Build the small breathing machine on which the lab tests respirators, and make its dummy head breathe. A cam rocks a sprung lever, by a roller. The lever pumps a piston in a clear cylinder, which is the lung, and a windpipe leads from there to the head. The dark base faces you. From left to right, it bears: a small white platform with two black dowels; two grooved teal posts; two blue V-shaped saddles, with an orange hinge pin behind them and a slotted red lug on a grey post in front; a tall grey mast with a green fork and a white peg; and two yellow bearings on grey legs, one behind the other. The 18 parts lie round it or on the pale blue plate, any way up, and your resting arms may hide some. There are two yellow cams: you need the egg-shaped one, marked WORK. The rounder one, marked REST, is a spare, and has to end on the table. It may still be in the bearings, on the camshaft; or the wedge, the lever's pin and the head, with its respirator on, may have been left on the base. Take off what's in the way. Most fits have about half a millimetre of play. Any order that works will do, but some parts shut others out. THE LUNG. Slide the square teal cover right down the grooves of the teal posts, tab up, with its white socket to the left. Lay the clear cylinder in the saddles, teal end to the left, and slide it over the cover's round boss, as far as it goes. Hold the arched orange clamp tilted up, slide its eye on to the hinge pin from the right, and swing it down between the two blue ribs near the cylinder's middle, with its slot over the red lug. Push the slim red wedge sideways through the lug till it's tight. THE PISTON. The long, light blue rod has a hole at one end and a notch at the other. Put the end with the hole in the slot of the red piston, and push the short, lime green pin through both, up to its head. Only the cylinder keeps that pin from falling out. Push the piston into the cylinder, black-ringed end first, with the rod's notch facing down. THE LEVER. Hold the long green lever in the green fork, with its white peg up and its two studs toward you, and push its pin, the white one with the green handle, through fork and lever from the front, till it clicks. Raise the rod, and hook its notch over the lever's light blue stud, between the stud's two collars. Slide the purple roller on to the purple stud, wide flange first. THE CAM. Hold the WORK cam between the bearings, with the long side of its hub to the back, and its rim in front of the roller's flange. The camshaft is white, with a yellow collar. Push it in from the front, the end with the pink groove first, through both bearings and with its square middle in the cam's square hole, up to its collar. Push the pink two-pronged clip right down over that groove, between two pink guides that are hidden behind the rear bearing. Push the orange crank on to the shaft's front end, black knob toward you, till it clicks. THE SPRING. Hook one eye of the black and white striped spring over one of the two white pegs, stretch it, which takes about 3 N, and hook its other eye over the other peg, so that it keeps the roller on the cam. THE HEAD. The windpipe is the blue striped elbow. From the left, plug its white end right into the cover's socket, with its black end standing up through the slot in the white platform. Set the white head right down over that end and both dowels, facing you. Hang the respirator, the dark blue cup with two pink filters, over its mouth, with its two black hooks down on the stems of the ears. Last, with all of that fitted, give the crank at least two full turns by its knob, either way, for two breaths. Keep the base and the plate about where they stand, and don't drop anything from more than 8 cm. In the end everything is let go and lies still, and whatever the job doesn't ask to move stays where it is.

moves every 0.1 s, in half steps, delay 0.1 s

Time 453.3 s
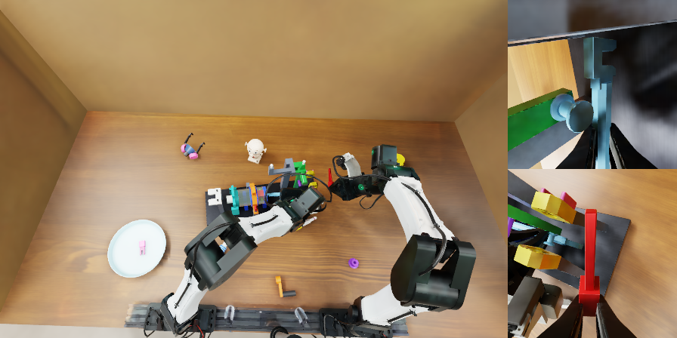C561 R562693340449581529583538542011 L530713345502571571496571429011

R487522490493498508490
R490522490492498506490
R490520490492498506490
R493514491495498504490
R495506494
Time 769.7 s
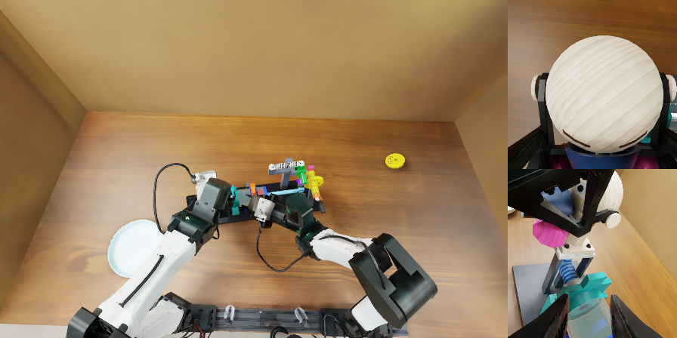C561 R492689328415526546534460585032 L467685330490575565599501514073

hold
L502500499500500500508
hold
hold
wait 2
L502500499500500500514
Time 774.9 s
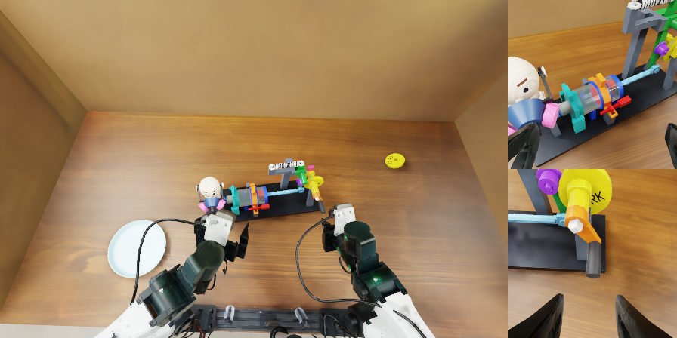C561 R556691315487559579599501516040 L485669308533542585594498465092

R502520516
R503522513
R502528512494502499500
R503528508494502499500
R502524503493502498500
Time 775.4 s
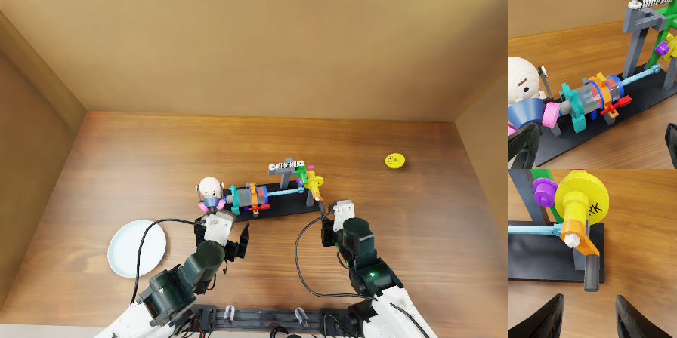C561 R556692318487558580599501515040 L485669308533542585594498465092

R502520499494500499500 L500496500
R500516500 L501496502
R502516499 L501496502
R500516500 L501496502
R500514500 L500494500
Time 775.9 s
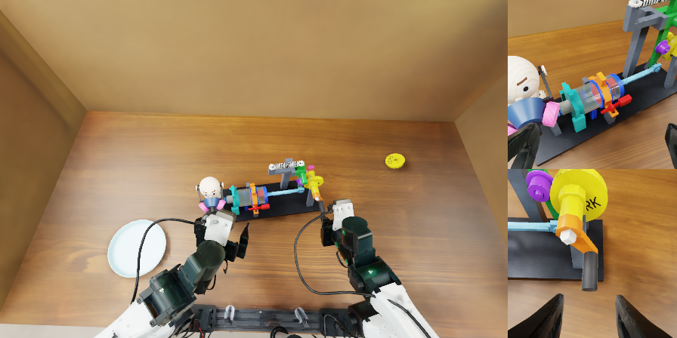C561 R557694318488560579599501514040 L485669307533543584594498465092

R500508500 L500494500
R499506498 L500494500
L500494500
L500494500
L500494500
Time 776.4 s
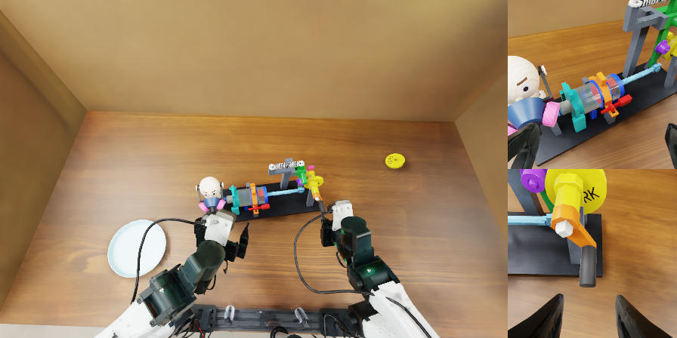C561 R557695318489561578599501514040 L485669308533542584594498465092

L500496500
hold
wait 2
R498498520503502500500
R495496539506502501500
R495504542
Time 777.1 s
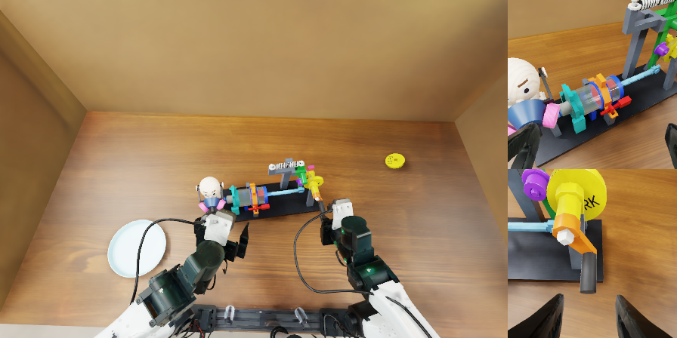C561 R556695321488559580599501514040 L485669308533542585594498465092

R494510538500500500500
R496502534
R495498532
R496494531
R497492528
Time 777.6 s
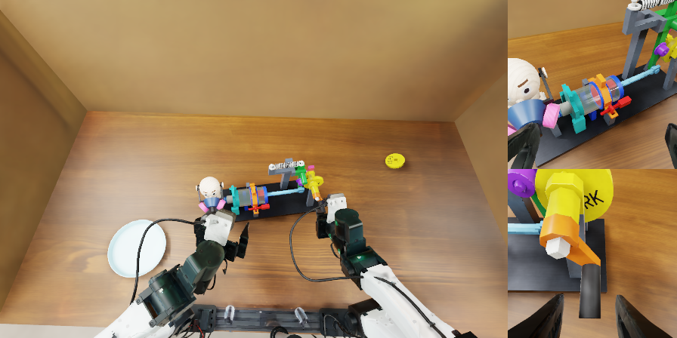C561 R555701325488561578599501514040 L485669308533542585594498465092

R499486524
R499486518
R498488517503500500500
R497496512
R497500510500500497500
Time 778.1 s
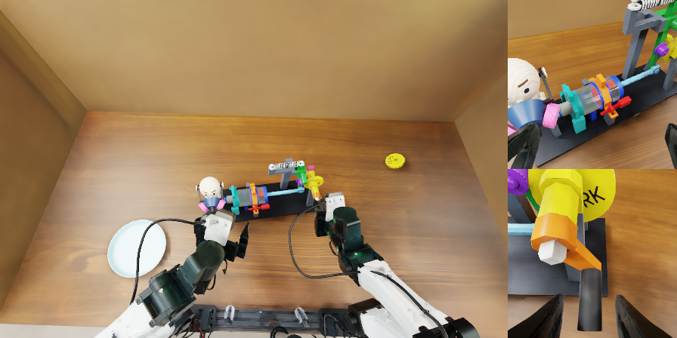C561 R555703327489562578599501514040 L485669308533542585594498465092

R499494508
R499492508502500499488
R500490510502500499488
R499490508502500499493
R499490508
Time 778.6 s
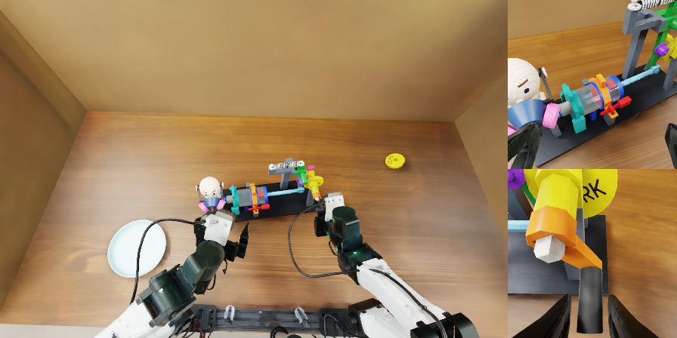C561 R555704327489562577599501514028 L485669308533542585594498465092

R500488510
R500488510
R499488508503500500494
R499490506503500500494
R500496503
hold
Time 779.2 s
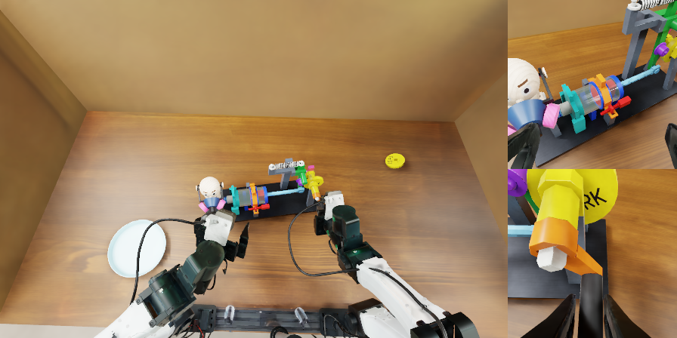C561 R555703328488562578599501514023 L485669307533542585594498465092

hold
hold
R500500500500500500486
R500500500500500500486
R500500500500500500494
R500500500500500500494
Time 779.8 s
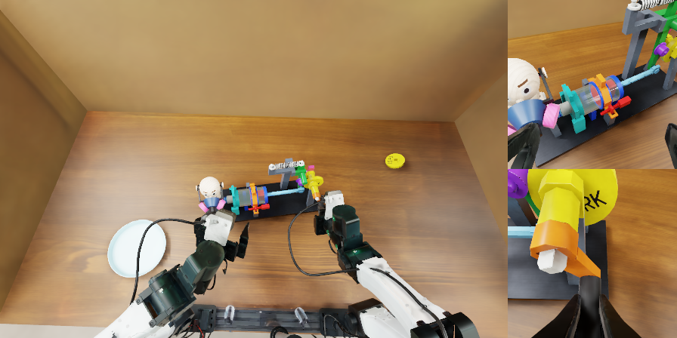C561 R555702328488562578599501514015 L485669307533542585594498465092

R500500500500500500494
hold
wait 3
R494514489497500500490
R489528480494500499490
R488530482494502499504
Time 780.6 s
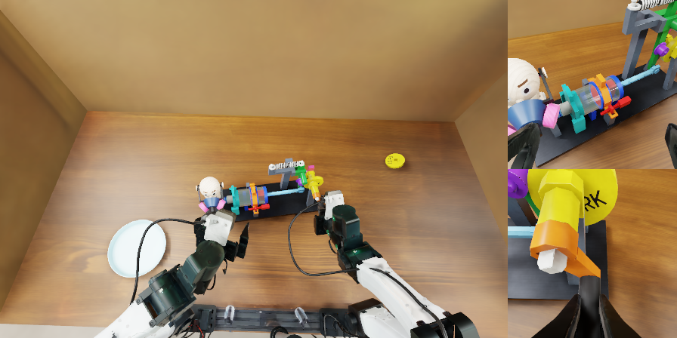C561 R554702328489562578599501514015 L485669307533542585594498465092

R484530480494502499500
R480518488497502500490
R476506496501502502490
R472500497500502503504
R470496498
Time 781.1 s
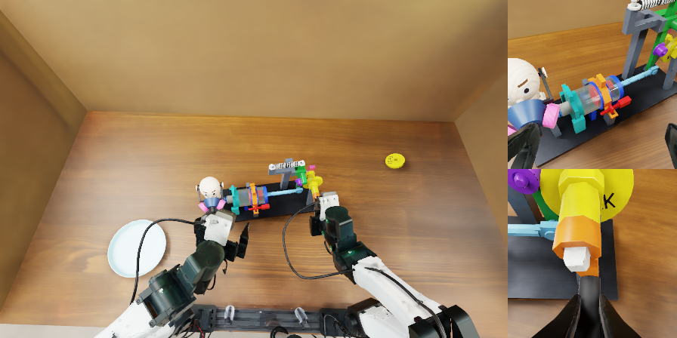C561 R551703328490562578599499513015 L485669307533542585594498465092

R473492501501502504490
R476492501
R474490500502500503504
R474490500
R474488500
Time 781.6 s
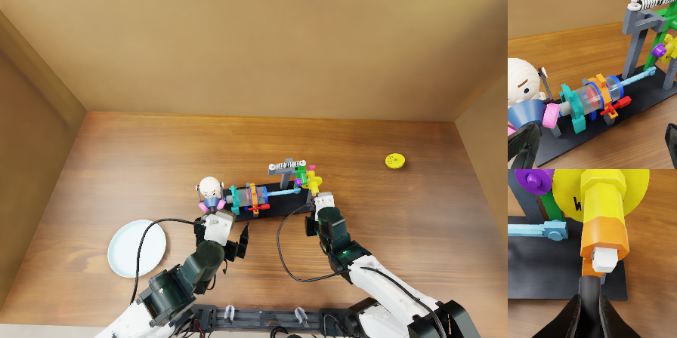C561 R548703327490562578599499513015 L485669307533542585594498465092

R476488499501500504490
R478490497
R482494496502500503504
R488496497
R490496497501500502490
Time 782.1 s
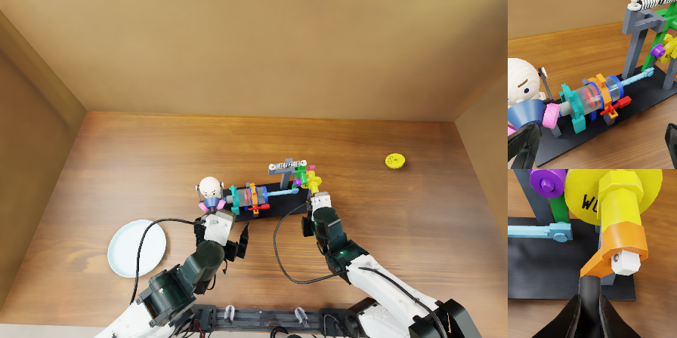C561 R546702327490562578599499513015 L485669307533542585594498465092

R490496497
R490496497500500503504
R490498497
R493498498
R494498499501500502490
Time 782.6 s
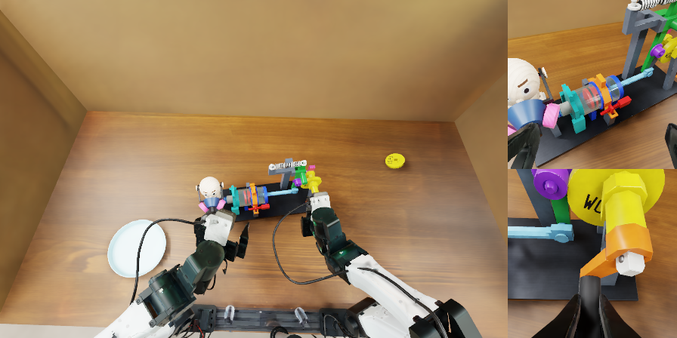C561 R545702327490562578599499513015 L485669307533542585594498465092

R496500498
R497500500501500502504
hold
hold
R491488502502498503500
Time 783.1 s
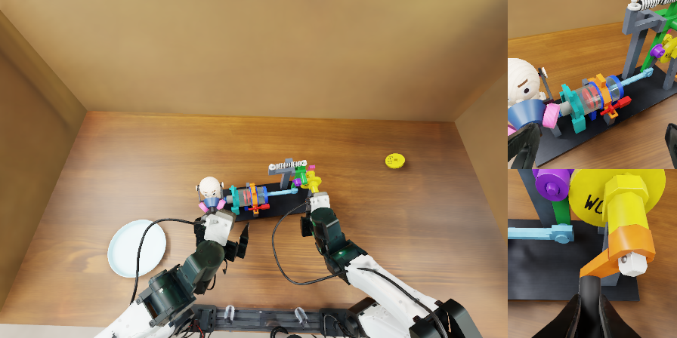C561 R545702327490562578599500513015 L485669307533542585594498465092

R484476502505498506490
R480466503505498506504
R480458503506500508500
R482458504507500505500
R482458504507500505500
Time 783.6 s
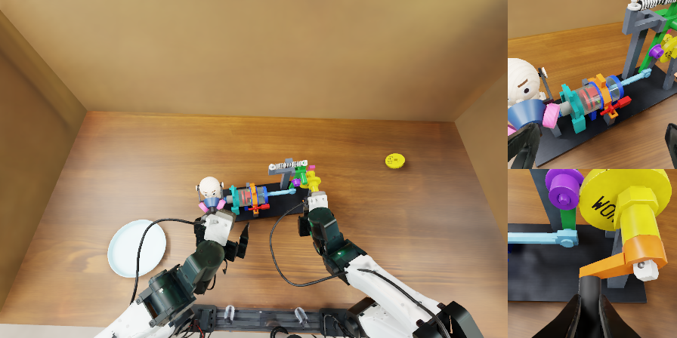C561 R542699327488561578599502514015 L485669307533542585594498465092

R487454503
R486450501
R488444502505500503490
R492442503
R505442506504500502504
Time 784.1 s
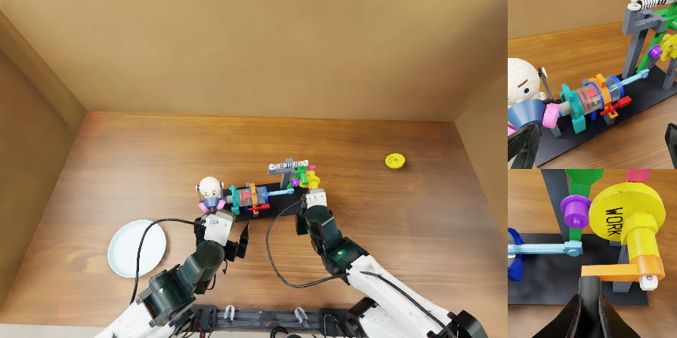C561 R539693326488561579599502513015 L485669307533542585594498465092

R515442509
R520444509
R525444509506498501500
R527448509506496501500
R532452511506496501500
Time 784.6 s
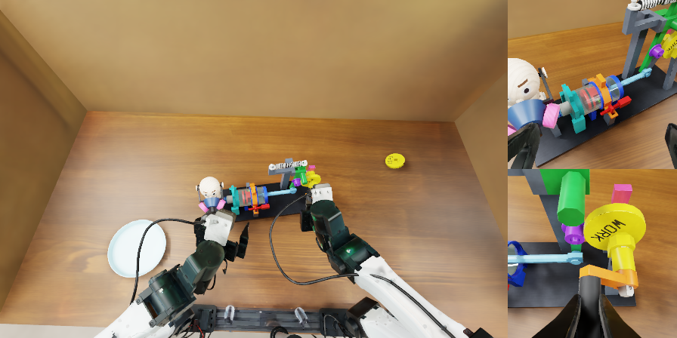C561 R542685326490561579599502511015 L485669307533542585594498465092

R534456511506494501500
R537460511507494499490
R544486504503494498490
R546512497499496496504
R546518497499496496500
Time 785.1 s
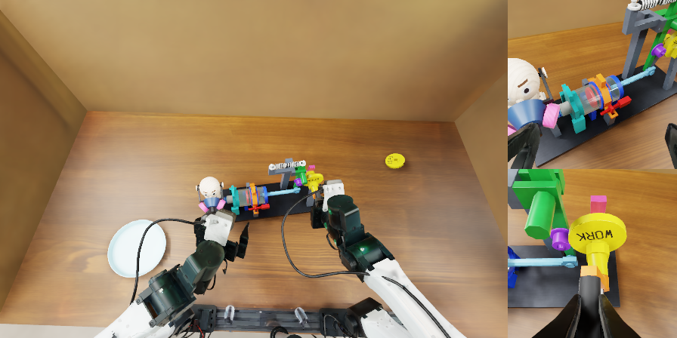C561 R550682327488561578599504512015 L485669307533542585594498465092

R547522498501496494500
R546536500495496494500
R544550498492496493500
R540558499492496493490
R536566497491498495490
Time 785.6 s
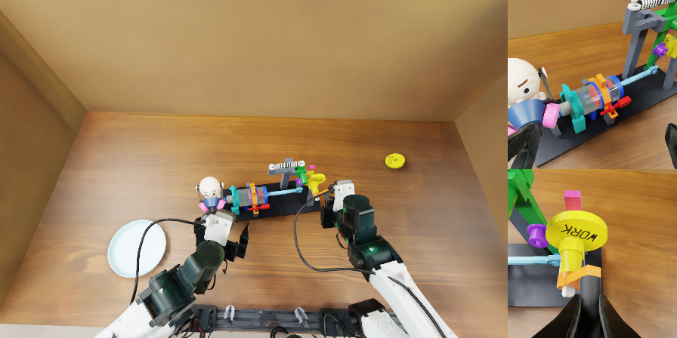C561 R557685328489561579599502513015 L485669307533542585594498465092

R528568496492498496504
R519566492493496498500
R505562491493496501500
R494560489493496501490
R490560487493496501490
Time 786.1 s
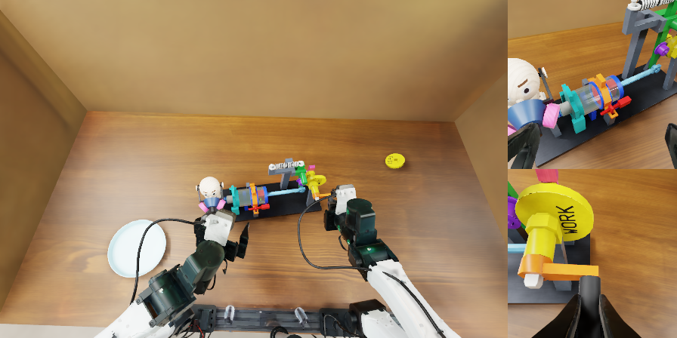C561 R560695329490562578599501512015 L485669307533542585594498465092

R489558486494498499504
R483554485
R480552485494500499500
R478546482494500499500
R475542481494500499500
